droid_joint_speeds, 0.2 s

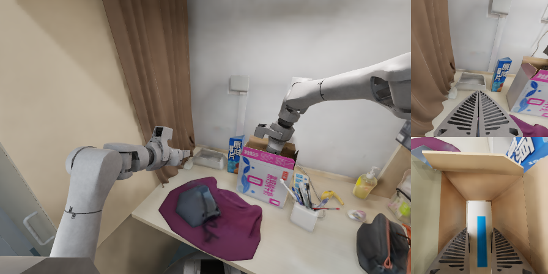R joints 19 -33 -127 -61 60 -39 51, 393 -245 156, 12 16 -98, 87 -49 3, 50. L joints 79 10 -1 -137 -17 79 -13, 358 101 261, 79 -41 -45, -40 -91 12, 0. Base. Camera -241 24 647, 89 0 -46, 0 -100 0

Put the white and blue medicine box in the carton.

[-0.18, 0.03, 0.02, 0.11, 0.00, 0.10, -0.08, 0.75, 0.00, 0.00, 0.00, 0.00, 0.00, 0.00, 0.00, 1.00, 0.000, 0.000, 0.00]
